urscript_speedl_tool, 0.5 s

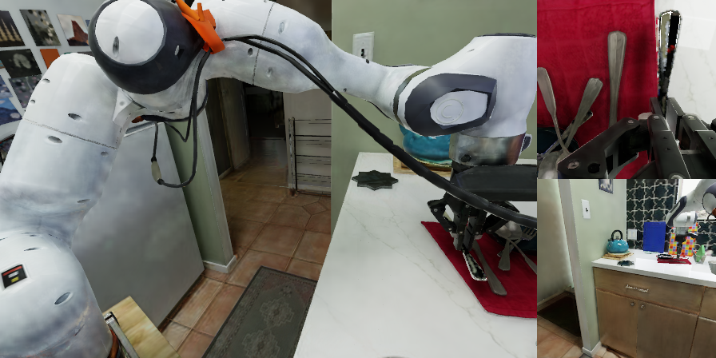R 332 350 398, 4 100 -1, -96 4 27, 12. Camera 410, -4 42 91, 100 10 0

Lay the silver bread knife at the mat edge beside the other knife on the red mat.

speedl(in_tool([-0.009, -0.008, 0.034, 0.00, 0.01, 0.03]), a=5)
rq_move(255)
